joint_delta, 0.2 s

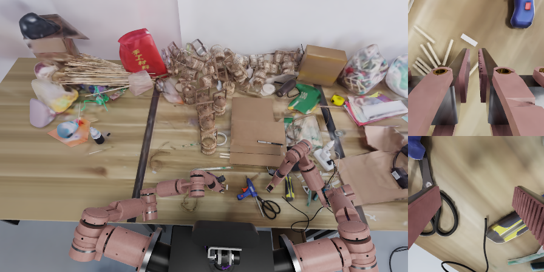R joints -54 70 79 -103 42 128 -6, 362 -290 77, 0 1 -100, 73 -68 -1, 69. L joints -122 -111 151 -96 -12 95 -26, 343 -20 78, 20 -36 -91, -87 -49 0, 9. Camera -119 39 1267, 55 4 -84, 5 -100 -1

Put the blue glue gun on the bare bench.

R500500500500500500500501 L480463501577499456506542
